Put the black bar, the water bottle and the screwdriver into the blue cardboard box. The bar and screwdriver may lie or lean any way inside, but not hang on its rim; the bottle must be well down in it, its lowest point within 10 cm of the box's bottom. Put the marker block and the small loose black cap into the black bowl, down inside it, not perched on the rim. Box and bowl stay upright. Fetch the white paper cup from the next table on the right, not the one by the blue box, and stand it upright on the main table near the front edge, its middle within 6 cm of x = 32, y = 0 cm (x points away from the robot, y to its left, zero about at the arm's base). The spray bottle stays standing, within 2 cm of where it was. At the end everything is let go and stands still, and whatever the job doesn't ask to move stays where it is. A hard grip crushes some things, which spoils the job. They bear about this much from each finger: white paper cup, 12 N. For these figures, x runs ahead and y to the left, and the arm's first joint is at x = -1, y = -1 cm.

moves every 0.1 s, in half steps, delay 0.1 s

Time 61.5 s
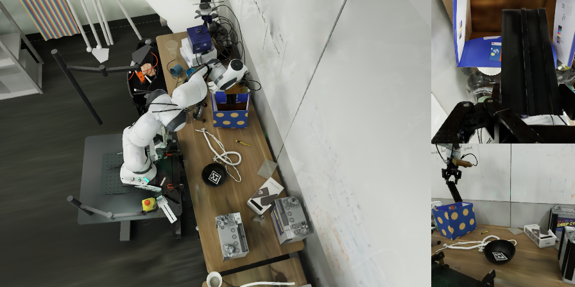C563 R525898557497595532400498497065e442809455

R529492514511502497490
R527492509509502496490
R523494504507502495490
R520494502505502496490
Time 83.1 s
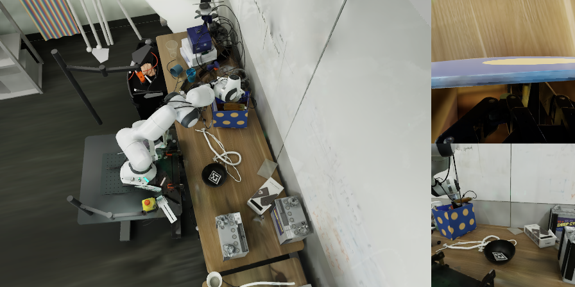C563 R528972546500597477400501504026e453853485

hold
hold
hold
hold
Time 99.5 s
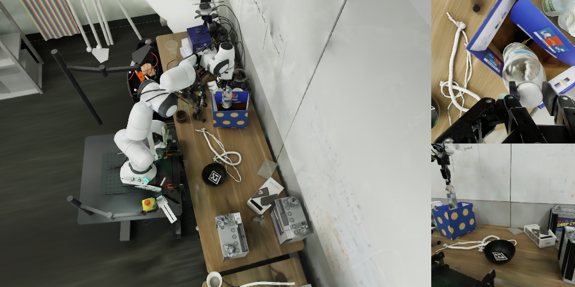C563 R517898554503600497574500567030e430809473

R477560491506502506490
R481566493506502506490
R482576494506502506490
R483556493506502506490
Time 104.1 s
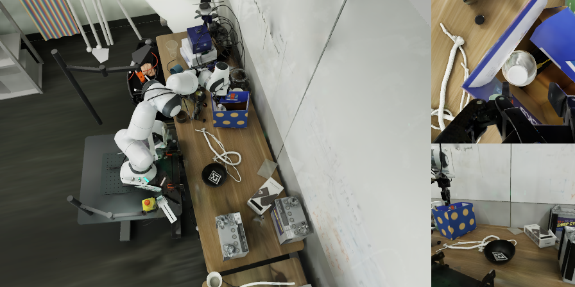C563 R504929554499600501569500572046e432811474

R422480478494484494500
R428496481497486494500
R430508485498484492500
R422516487499482490500
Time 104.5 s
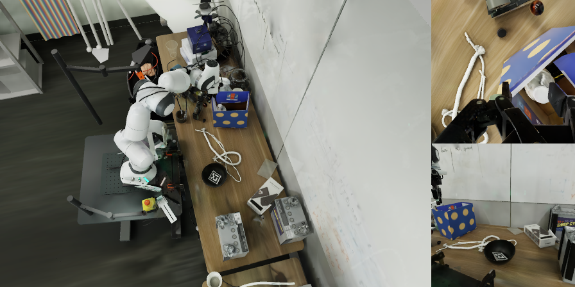C563 R492927552498600498564502577046e426805471

R423536490499484490500
R428550493501488491500
R437562493501490491500
R463546497501496491500
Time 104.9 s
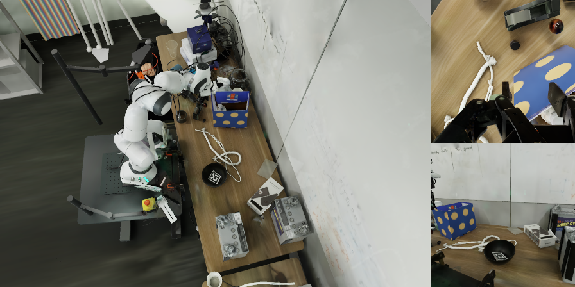C563 R478934550499600498556502582046e422803470

R474554501500500493500
R481564505501502494500
R481582510501502494500
R489570512501502494500
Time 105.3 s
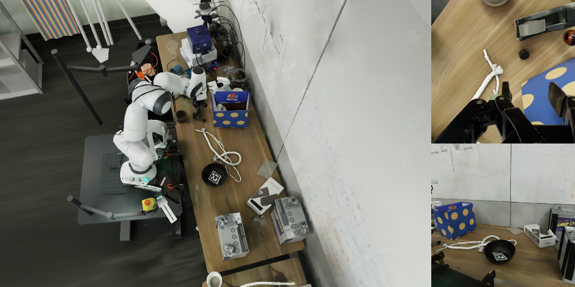C563 R473941549500600498555502583046e422804472

R491578516501502494500
R498584520502502492500
R501594519501502491500
R502576517500504493500
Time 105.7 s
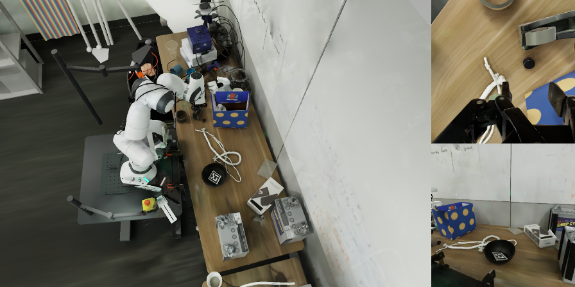C563 R471952549500600498555502584046e425808476

R521578519500504493500
R540576523500504493500
R556576528501502491500
R553568528501502491500
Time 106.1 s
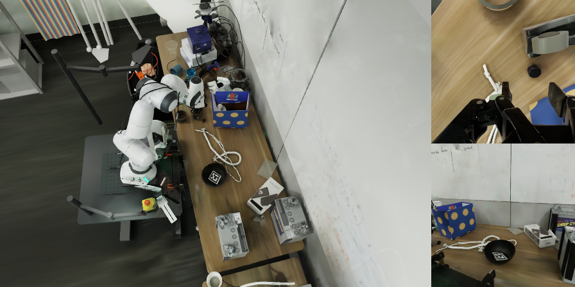C563 R471963549500600497555502583046e429814481

R544566528502502492500
R534562525501500494500
R528554523501500494500
R527548521500500493500
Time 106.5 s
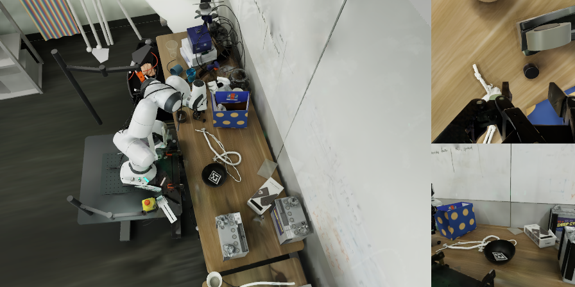C563 R473970550500600498556502583046e432819484

R527542521500500493500
R527536518501500491500
R527534518502500492500
R525532517502500492500
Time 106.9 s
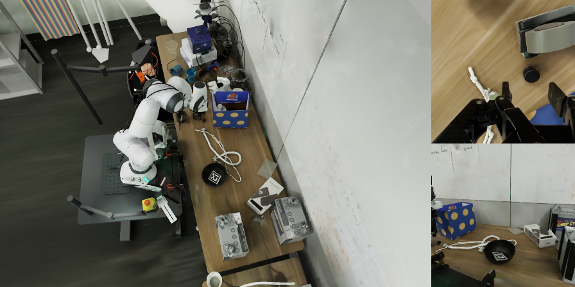C563 R474975550500600497556502583046e433823486

R523532516500500493500
R522528517500500493500
R522522517500500493500
R520518516500500493500
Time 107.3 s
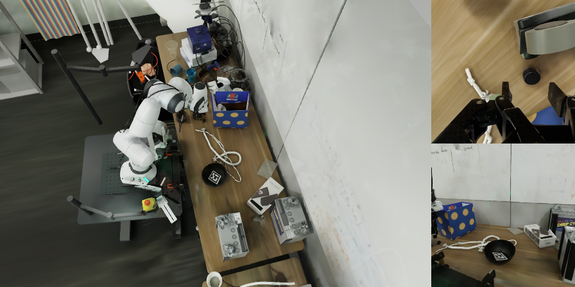C563 R475978550500600498556502583046e434825487

R521514515500500493500
R520512514500500493500
R520512514500500493500
R516512512501500494500
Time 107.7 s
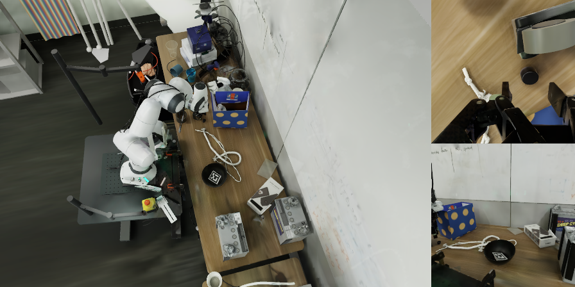C563 R476978551500600498556502583046e435826488

R508510509
R503506506
hold
hold
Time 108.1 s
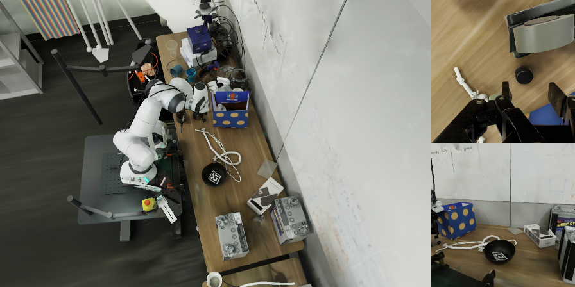C563 R477980552502600498556500583046e435827489

R500496500
R499496497
R499496497
R499496497
R498496496
R498496496
R498496496
R498496496
R498496496
R498496496
R498496496
R498498496
R498498496
R498498496
hold
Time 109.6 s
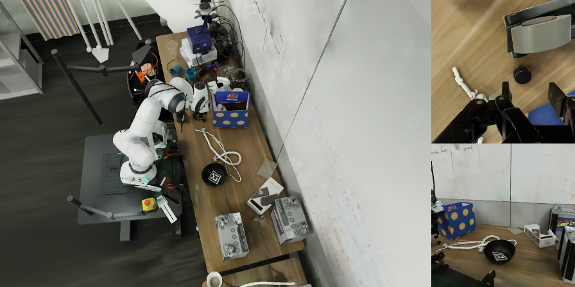C563 R478980553503600498556500583046e435827489

hold
hold
hold
hold
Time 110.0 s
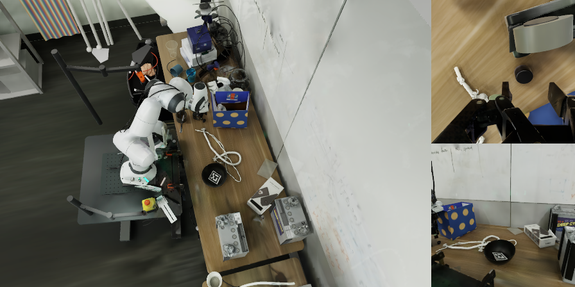C563 R477980552503600498556500583046e435827489

hold
R502524501500496500500
R502542501500494500500
R502550501500492500500
R503558502500492500500
R506556506500492500500
R511552509500492500500
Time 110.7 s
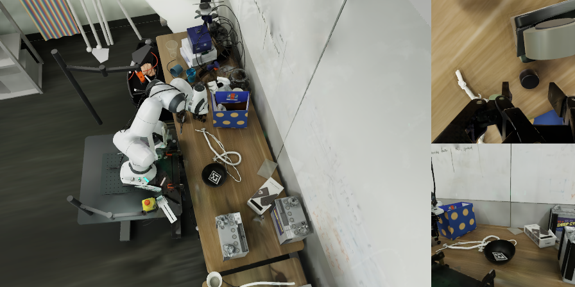C563 R476985551502600498554501584046e436830490

R514546512501492498500
R516540516501494498500
R514538515501494498500
R514536515
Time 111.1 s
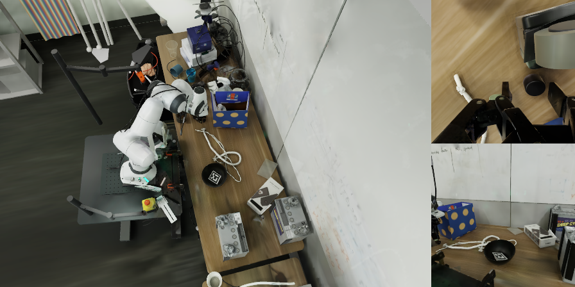C563 R476988551502600498553500585046e436832491

R514538515
R515536513
R514532512
R513526514
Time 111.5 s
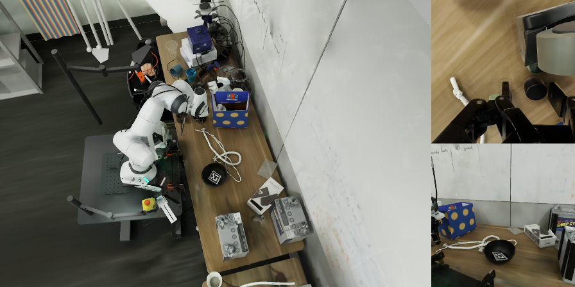C563 R476991551502600498553500585046e437834492

R513522514
R513518514
R513518514
R511518513
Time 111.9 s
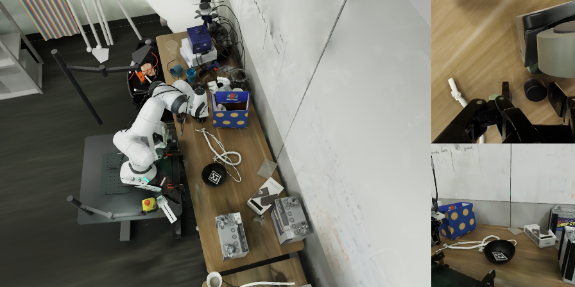C563 R476991551503600498553500585046e437835492

R510518510498496499460
R508514507498498499460
R502508504498498499460
R500502500498500499467
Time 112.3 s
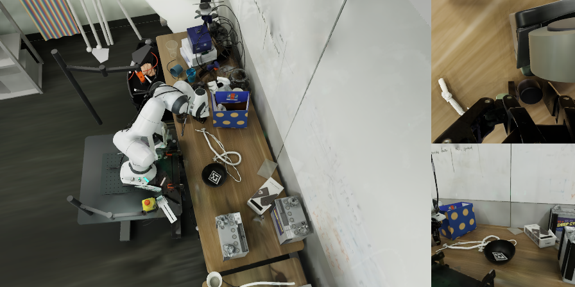C563 R478994552503600499552500586028e438838493

R498498499497500501476
R497498498497500501477
R498498496499500502477
R498498496
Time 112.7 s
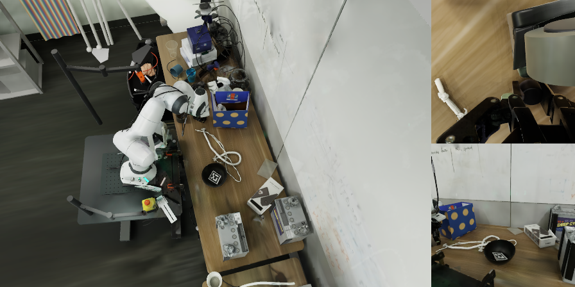C563 R478994553503600498551500586023e438838494

R498498496
R498498496
R498498496
R498498496
R498498496
R498498496
R498498496
R498498496
R498498496
R499498497
R498498499
hold
R497498501
R497498501
R497498501
R497498501
R497498501
R497498501
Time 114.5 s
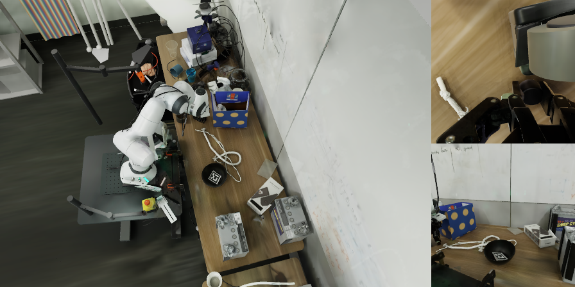C563 R478994552503600498551500586023e438838494

R497498501
R497498501
R497498501
hold
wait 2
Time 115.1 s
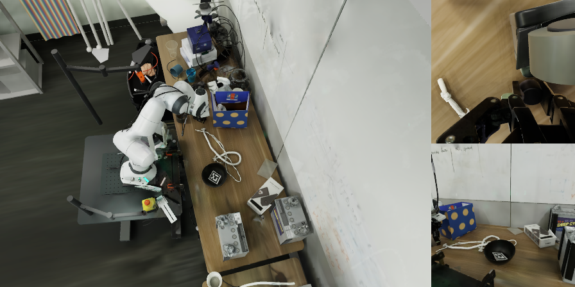C563 R477994552502600498551500586023e438837493

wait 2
R501466498
R499434495
R488414454
R477404413
R472418389497504501490
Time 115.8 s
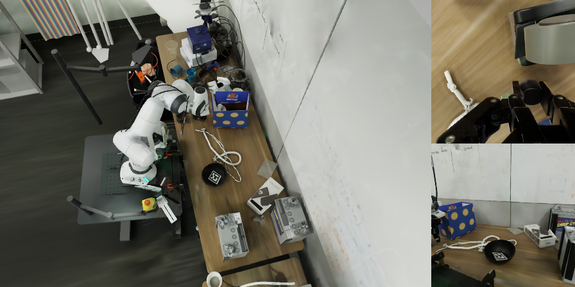C563 R477987551503600499551500586023e437832491

R476436382500506500490
R483450390501508498490
R490468418502508497490
R498474423502512497490
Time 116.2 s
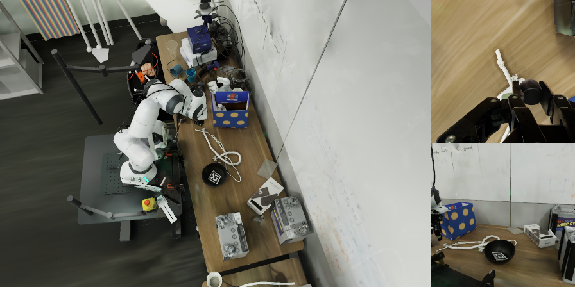C563 R474978535501600497554502584023e434820482

R507476423504516498490
R514474416504522498490
R517478431504520498490
R521476429503522495490
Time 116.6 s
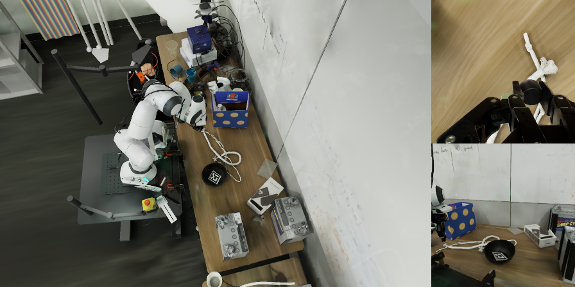C563 R473975522500600497560503580023e434814477

R522476427503524495490
R522476418505528496490
R519478435505524496490
R523478432505526496490
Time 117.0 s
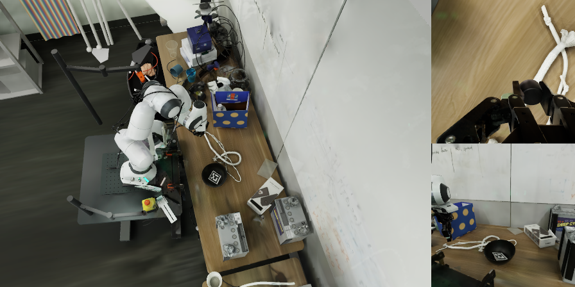C563 R475973510500600497569502573023e433810472

R527478430502528497490
R530476420502532497490
R527480437503526495490
R529480434503528495490
